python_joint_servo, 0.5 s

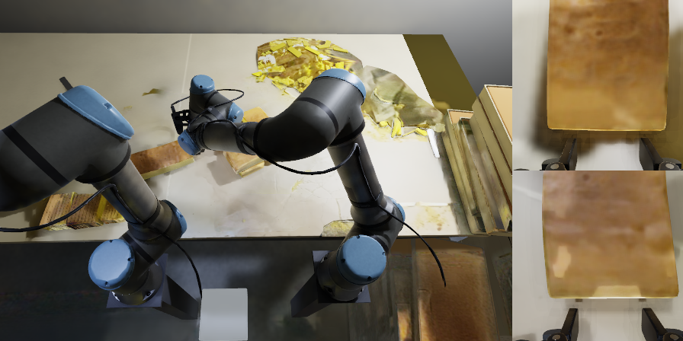R joints -38 -127 -90 -47 102 -59, 494 180 28, -9 24 -97, 94 35 0, 58. L joints -41 -95 -134 -47 78 118, 384 468 31, 9 -23 -97, -93 -36 0, 58. Camera -187 -28 988, 51 -3 -86, -2 -100 2
right.servo_j([-0.666, -2.212, -1.568, -0.822, 1.777, -1.023])
right.gripper.move(0.058)
left.servo_j([-0.723, -1.652, -2.343, -0.812, 1.361, 2.060])
left.gripper.move(0.058)

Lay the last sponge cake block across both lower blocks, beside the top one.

right.servo_j([-0.665, -2.220, -1.573, -0.808, 1.778, -1.023])
left.servo_j([-0.722, -1.665, -2.351, -0.794, 1.361, 2.060])
